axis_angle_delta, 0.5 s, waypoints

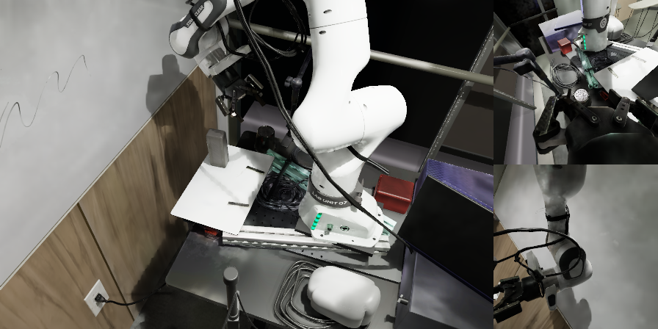R 291 -215 142, -77 28 -57, 44 88 -17, 88. Camera -34 672 947, 25 -63 -74, -93 -37 0

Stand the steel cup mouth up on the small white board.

position: 0.0 -2.4 -5.3; rotation: 0.77 0.58 0.25 20.2; gripper: 8.8
